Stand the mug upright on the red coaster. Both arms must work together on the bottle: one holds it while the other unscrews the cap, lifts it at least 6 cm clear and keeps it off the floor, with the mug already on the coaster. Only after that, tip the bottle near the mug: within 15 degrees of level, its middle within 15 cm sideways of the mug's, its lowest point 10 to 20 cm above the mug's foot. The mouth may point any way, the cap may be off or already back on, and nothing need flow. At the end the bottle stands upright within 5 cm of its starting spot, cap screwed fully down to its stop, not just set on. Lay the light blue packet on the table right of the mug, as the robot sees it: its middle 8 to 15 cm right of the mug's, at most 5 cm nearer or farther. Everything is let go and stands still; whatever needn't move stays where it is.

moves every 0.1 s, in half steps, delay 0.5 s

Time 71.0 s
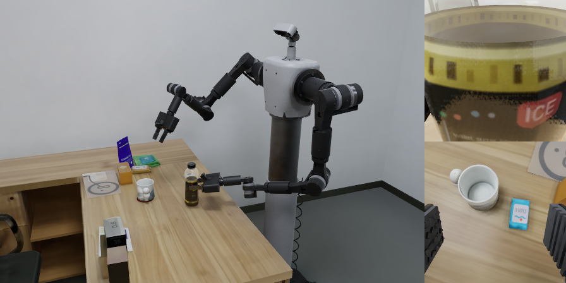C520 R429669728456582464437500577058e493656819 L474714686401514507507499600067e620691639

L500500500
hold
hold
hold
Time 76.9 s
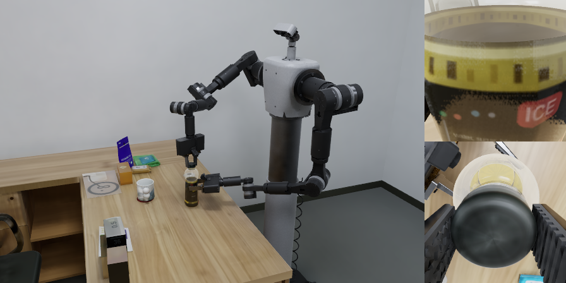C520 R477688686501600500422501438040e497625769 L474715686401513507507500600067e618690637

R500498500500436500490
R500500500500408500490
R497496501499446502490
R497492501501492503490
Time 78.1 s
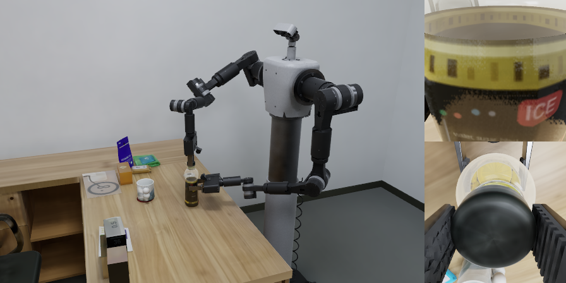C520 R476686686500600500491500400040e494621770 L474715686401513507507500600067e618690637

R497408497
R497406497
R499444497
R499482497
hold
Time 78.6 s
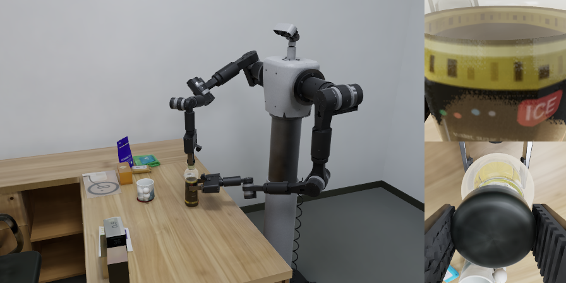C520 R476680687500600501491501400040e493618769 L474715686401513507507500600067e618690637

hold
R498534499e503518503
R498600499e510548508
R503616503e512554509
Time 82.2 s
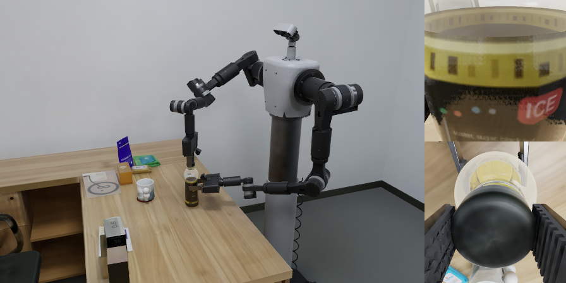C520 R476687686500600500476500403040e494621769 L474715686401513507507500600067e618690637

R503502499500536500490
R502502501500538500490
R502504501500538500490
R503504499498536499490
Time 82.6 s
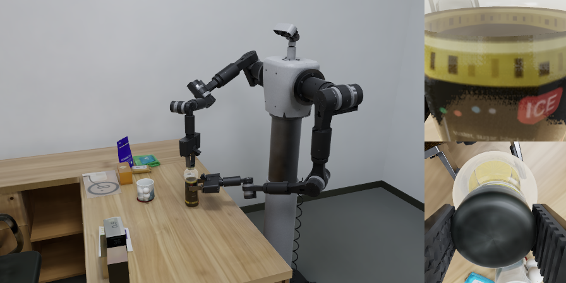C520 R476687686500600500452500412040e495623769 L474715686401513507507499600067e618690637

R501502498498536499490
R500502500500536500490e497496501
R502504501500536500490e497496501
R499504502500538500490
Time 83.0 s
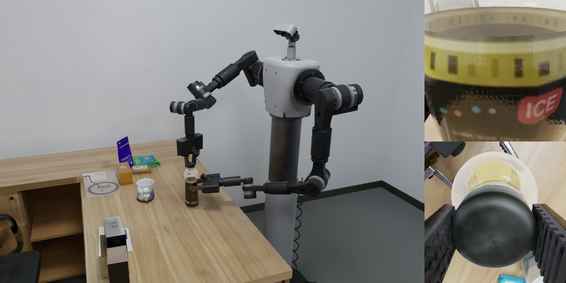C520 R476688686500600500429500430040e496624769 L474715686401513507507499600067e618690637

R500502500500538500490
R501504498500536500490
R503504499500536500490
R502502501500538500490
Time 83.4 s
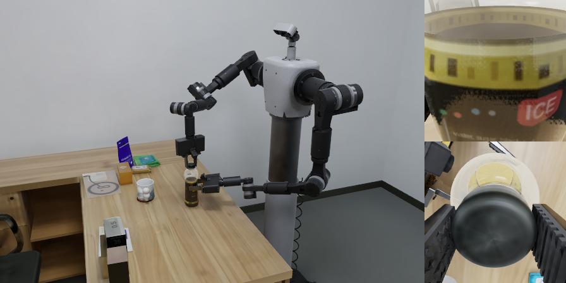C520 R476689686500600500412500453040e496625769 L474715686401513507507500600067e618690637

R500504500498538499490
R501504498498536499490
R502502501501556498490
R502500501501576498490
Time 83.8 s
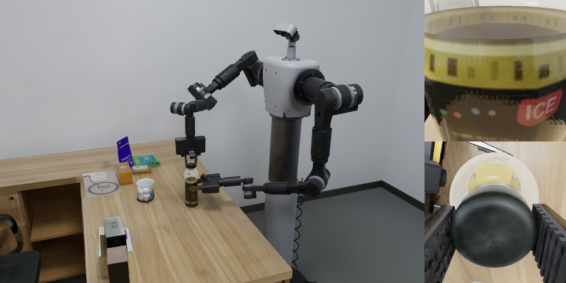C520 R476689686499600500402499480040e497626769 L474715686401513507507499600067e618690637

R503500499498580499490
R503502499498580499490e503506499
R503502499500552500490e498498499
R497500501502526501490
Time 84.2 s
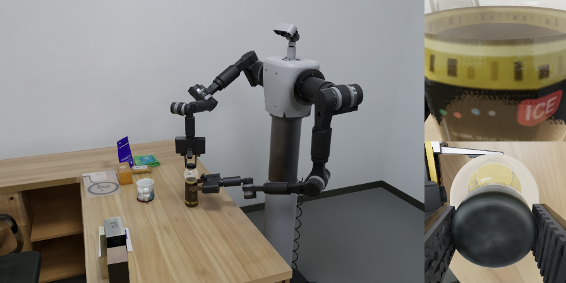C520 R476689686500600500401500512040e498627768 L474715686401514507507499600067e618690637

R500500500500520500490
R500500500500520500490
R500502500500522500490
R502502501500522500490
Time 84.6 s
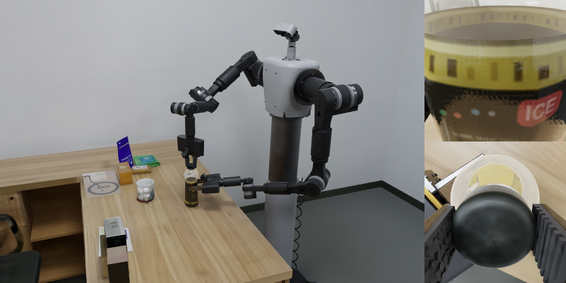C520 R476689686500600500423500564040e499629768 L474715686401514507507499600067e618690637

R500500500500520500490
R500500500500500500490
R500500500500500500490
R499498502
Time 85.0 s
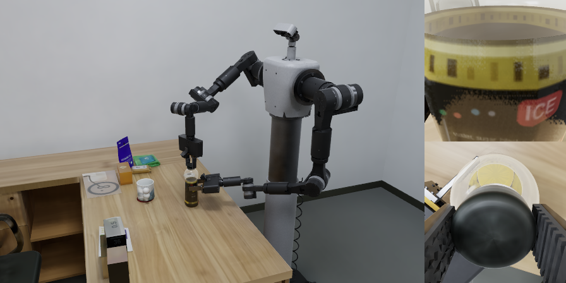C520 R476689686500600500434500575040e500629767 L474715686401513507507499600067e618690637

hold
hold
R500500500500502500521
R500500500500502500521
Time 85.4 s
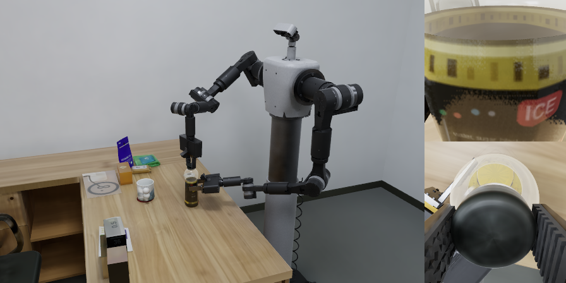C520 R476689686499600500440499580040e500629767 L474715686401513507507499600067e618690637

R500500500500500500516
hold
hold
hold
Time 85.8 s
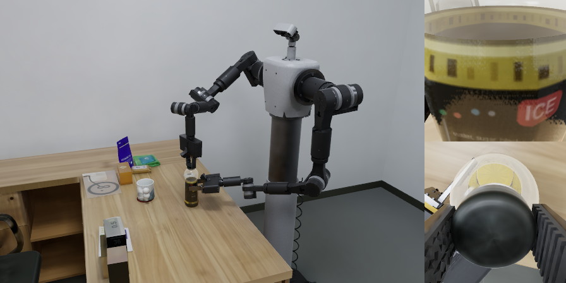C520 R476689686499600501441499580042e500629767 L474715686401513507507499600067e618690637

R499474504
R498448506
R494430528500500500520
R490418550500500500520
R485420565499500502506
R486426567
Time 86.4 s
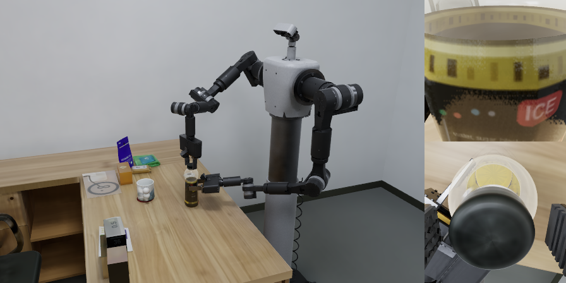C520 R476689686499600501441499581060e499629768 L474715686401513507507500600067e618690636

R485426569e457488554
R487428570e458482551
R484426573
R485428569
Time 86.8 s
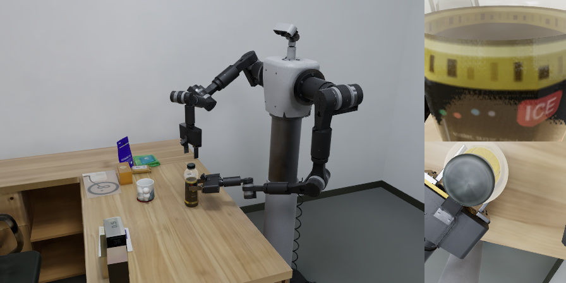C520 R476674694500600501441499580080e495627772 L474715686401513507507500600067e618690636

R487426570
R487424570
R489456541
R493490508
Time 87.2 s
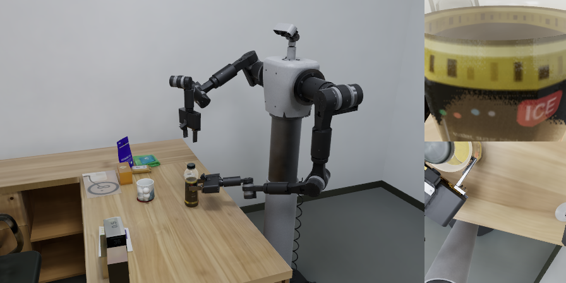C520 R475658708500600501440499580080e487625782 L474715686401513507507500600067e618690636

R500500500
hold
L490478503
L481456506
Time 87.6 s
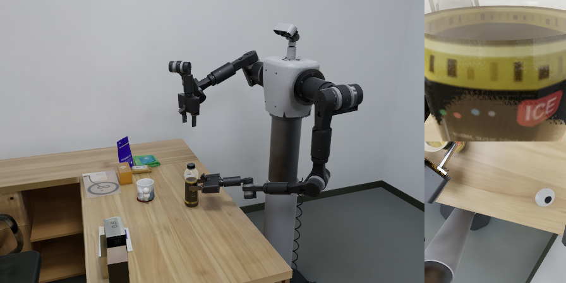C520 R473643722500600501441499580080e481622789 L474715686401513507507500600067e618690637

L476444506
L476442506
L485466505
L497490503e492498493
L500498500e493500489
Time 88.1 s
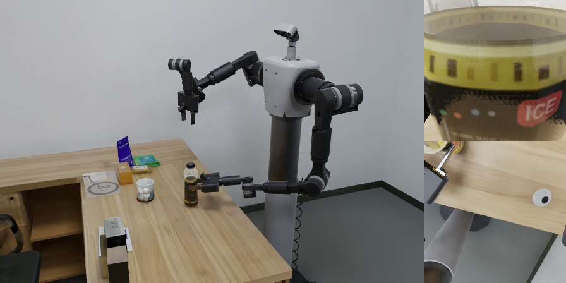C520 R472642723499600501441499581080e481621790 L473712686401514507507501600067e618690638

hold
hold
hold
L493500502496502501490e492498497
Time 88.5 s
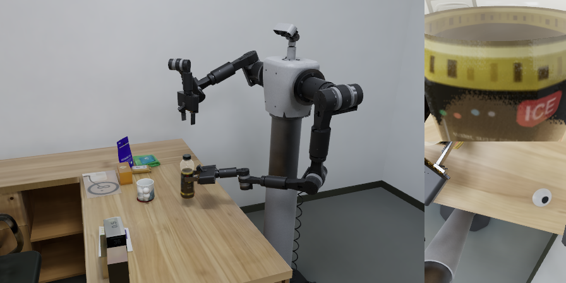C520 R472642723499600501441499581080e481621790 L469703688401513507507500600067e617690642

L479502505485506501490e477496494
L459502508470510502490e453490489
L437500509456514503490e431482485
L419496511447518506490e414474484
L410496508438520507490e402466481
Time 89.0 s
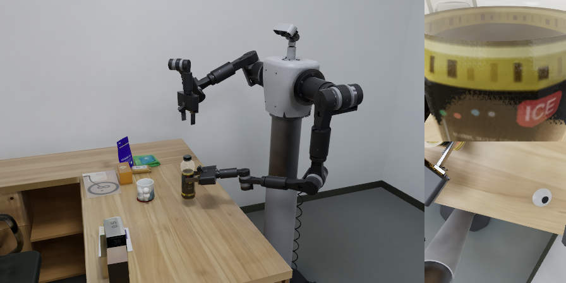C520 R472642723499600501441499581080e481621790 L470704688401514507507500600067e616690641

L401492498431520507490e395456479
L395486489429520508490e392446480
L393478484426522509490e390438481
L396472477426520509490e396432481
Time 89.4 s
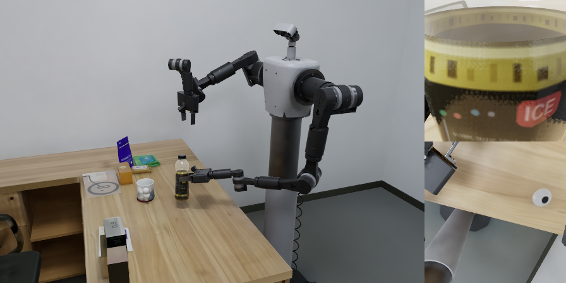C520 R472642723499600501441499581080e481621790 L460706690402515512516527595067e606687639

L401466468431518509490e404428484
L410462465438516507490e416428486
L424462464446512508490e428434488
L438464467453510506490e441442491
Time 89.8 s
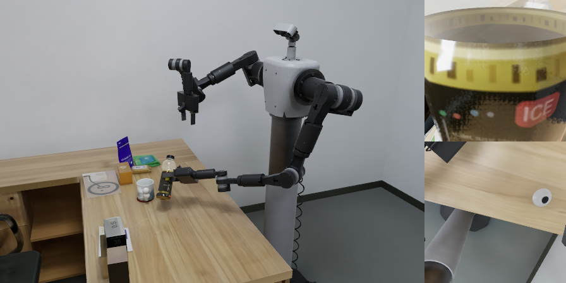C520 R472642723499600501441499581080e481621790 L440706690404519520527571565067e585678635

L455470473464508504490e458454493
L472480483482506502490e475472497
L488490493493502502490e489488500
L495494496
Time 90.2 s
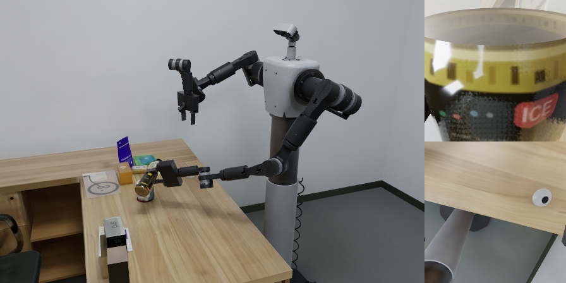C520 R472642723499600501441499581080e481621790 L421701683406524522528594518067e567665632

hold
hold
hold
hold
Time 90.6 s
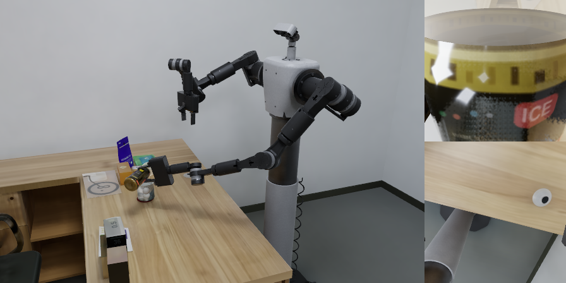C520 R472642723499600501441499581080e481621790 L414697679406527522527596496067e559657630

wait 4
L503500499504498499490e504506501
L509500488515490501490e516518502
L517502472529480502490e532534501
L530508451544472503490e551550501
L541512428556464505490e567562503
L557520402562456506490e581568506
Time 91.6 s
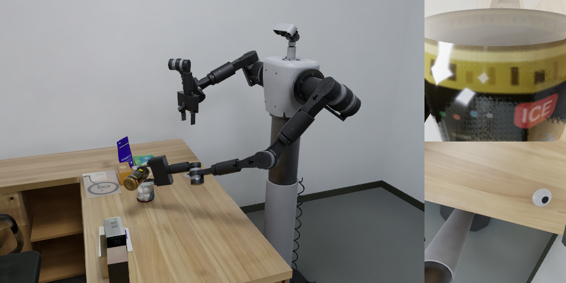C520 R472642723499600501441499581080e481621790 L413696679406526522526596496067e559657631

L576524374567450508490e595572507
L596534354570446513490e605572509
L619540331569438516490e617568513
L640546321566438518490e620560516
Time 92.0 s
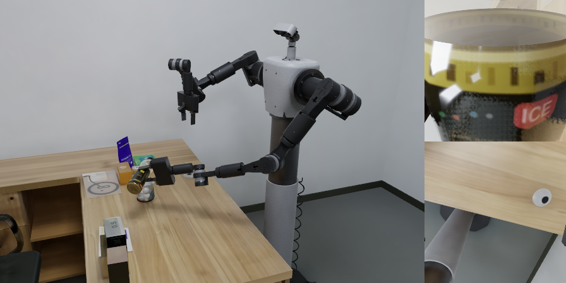C520 R472642723499600501441499581080e481621790 L417694672402519511521594525067e566664631

L661548316561438520490e626552516
L679546318551436523490e624542517
L689540331544438525490e621532519
L685532355536446524490e611524517
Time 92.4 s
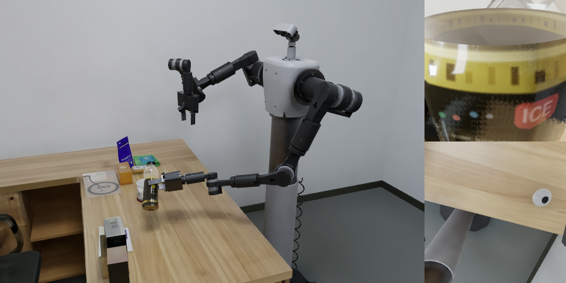C520 R472642723499600501441499581080e481621790 L433697643403511480493569572067e585678633

L675524376528452523490e599516515
L650518404520460520490e581508512
L615510431512470513490e560504509
L569506461506484506490e536502507
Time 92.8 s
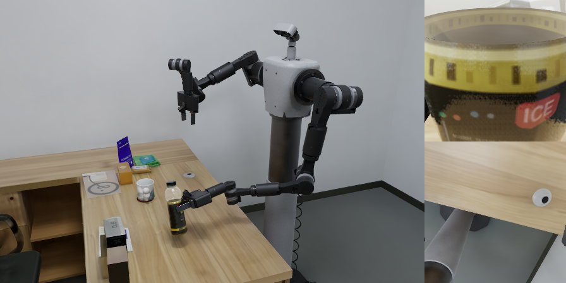C520 R472642723499600501441499581080e481621790 L466704604419512442447528580067e609688636

L529504485503494503490e516500504
L508504495
hold
hold
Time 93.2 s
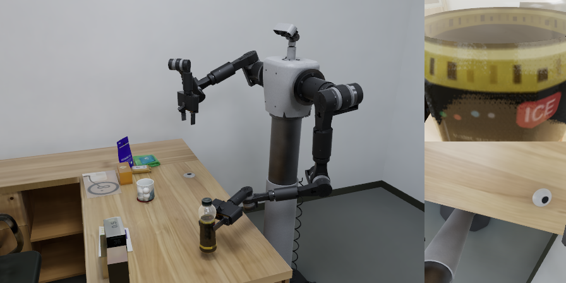C520 R472642723499600501441499581080e481621790 L499708579440513421420503560067e627691639

hold
hold
hold
L500512500
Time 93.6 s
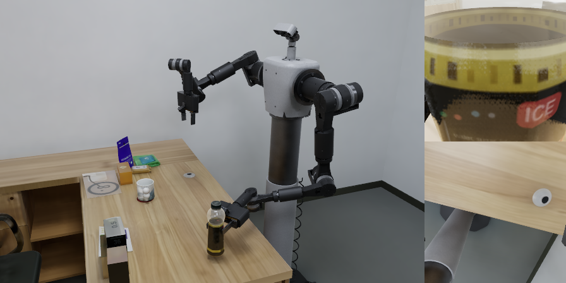C520 R472642723499600501441499581080e481621790 L505708576444514418418500557067e631691639

L500524500
L500524500
L500514500
L500508500
L500506500
L500504500e499500485
L500504500e499500485
L497504501
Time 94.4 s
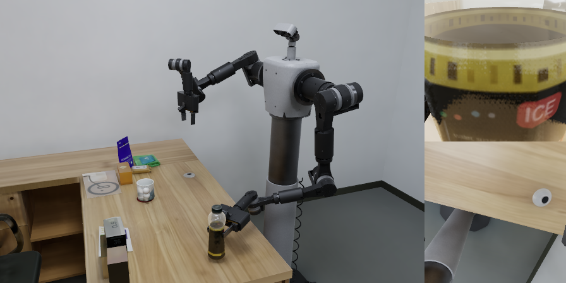C520 R472642723499600501441499581080e481621790 L506713576444514418417500556067e632691639

L500504500500500500515
L500502500500500500515
L500500500500500500510
hold
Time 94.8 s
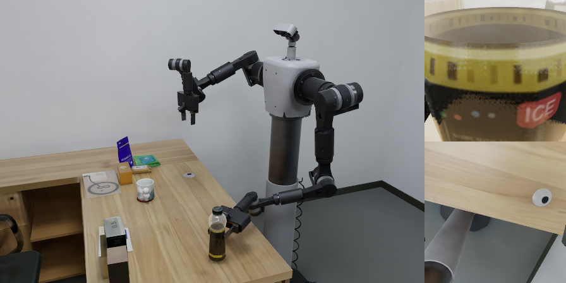C520 R472642723499600501441499581080e481621790 L507714576445514418417500556067e632691638

hold
hold
hold
hold
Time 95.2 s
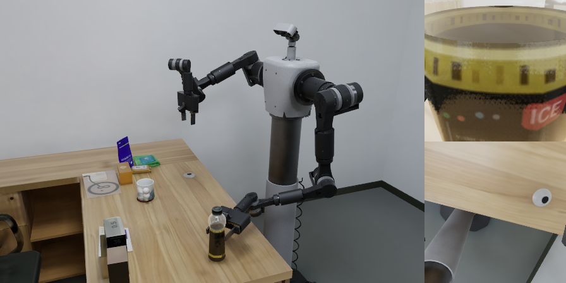C520 R472642723499600501441499581080e481621790 L506715576444514418417500556082e632691637

L507498511
L514496520
L515498523
L516498525
L511498517
L518474528
L529448543e534500519
L535442551e539500523
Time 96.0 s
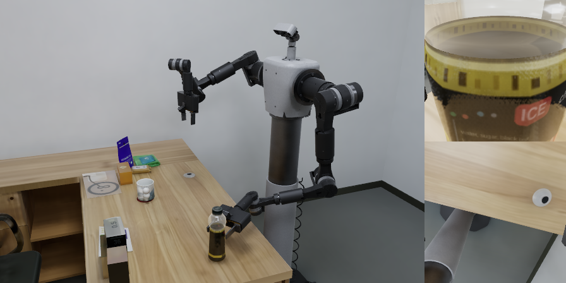C520 R472642723499600501441499581080e481621790 L507713578444513418417500556082e633691638

L534440553
L535440551
L535440551
L521468529e517498506
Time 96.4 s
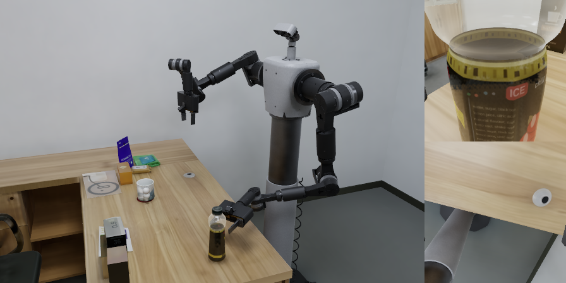C520 R472642723499600501441499581080e481621790 L510710582444513418417500556082e636691641

L507496509e505500487
hold
hold
hold
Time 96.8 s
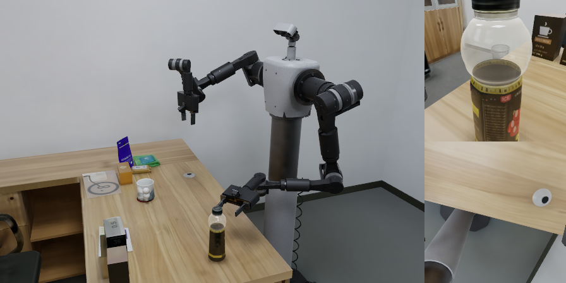C520 R472642723499600501441499581080e481621790 L518695593444513418417500556082e643691647

hold
hold
hold
hold
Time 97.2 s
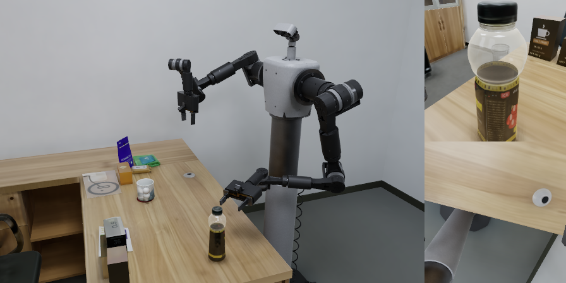C520 R472642723499600501441499581080e481621790 L520693596445514418417500556082e646691648

hold
hold
hold
hold
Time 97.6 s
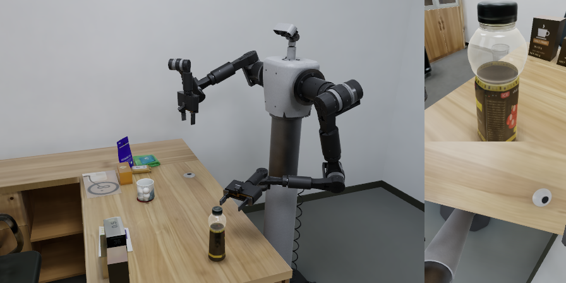C520 R472642723499600501441499581080e481621790 L520693596445514418417500556082e646691648

hold
hold
hold
